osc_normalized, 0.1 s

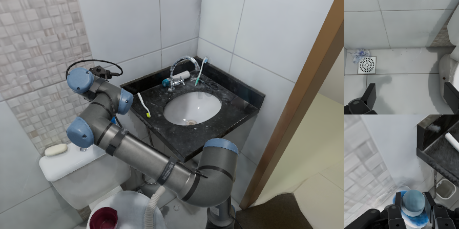R 641 -202 94, 52 -34 -78, -64 -77 -9, 32. L 371 363 -70, 47 1 -88, 2 -100 0, 87. Camera -118 1 701, 60 -43 -68, -58 -81 1

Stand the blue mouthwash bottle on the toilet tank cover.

[0.085, 0.299, -0.160, -0.068, 0.016, 0.044, 0.99, 0.000, 0.000, 0.000, 0.000, 0.000, 0.000, -1.00]
